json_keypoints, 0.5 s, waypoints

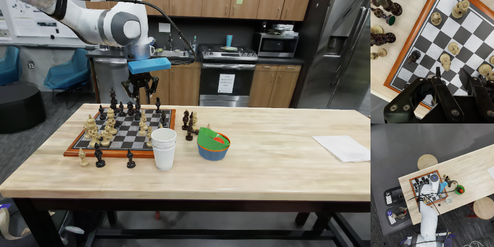R 613 -156 145, 1 -3 -100, -68 73 -4, 39. Camera -68 -456 467, 85 16 -49, 21 -98 3
{"arm": {"points": [610.8, -151.8, 264.4, 632.9, -177.5, 145.6, 592.3, -134.3, 143.5]}}

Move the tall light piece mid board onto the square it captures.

{"arm": {"points": [618.9, -150.9, 256.1, 638.8, -172.6, 136.0, 598.7, -128.6, 136.2]}}
